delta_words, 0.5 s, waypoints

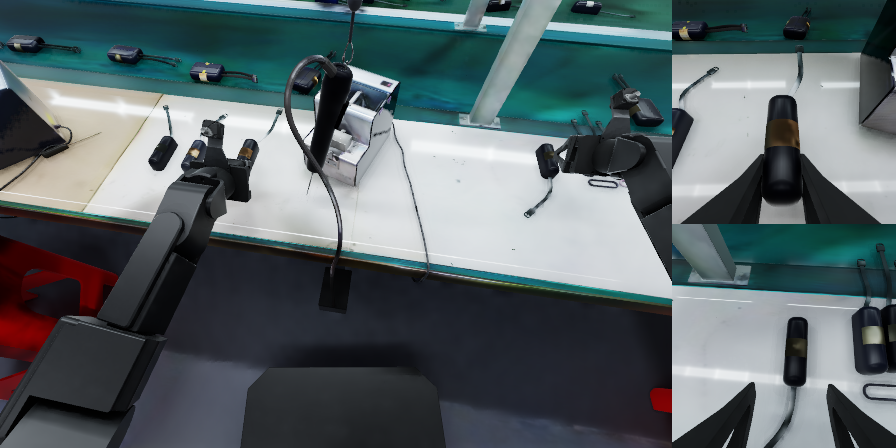R 475 447 417, 7 72 69, 100 -2 -9, 53. L -188 461 401, 15 49 86, 98 -1 -17, 27. Base. Camera 533, 0 87 50, 100 0 0

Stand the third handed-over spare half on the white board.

R right 7 down 15 away 16 tipnear 2 cw 3 tipleft 1 open 1 L right 1 down 22 away 21 tipnear 1 ccw 1 close 13 B500500500
